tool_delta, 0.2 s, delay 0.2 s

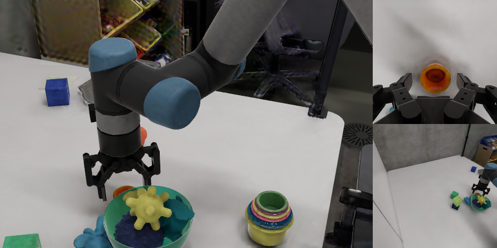R -118 614 692, 0 100 0, 97 0 26, 72. Camera 656, 0 55 83, 100 0 0

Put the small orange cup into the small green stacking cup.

R500500504500500500460
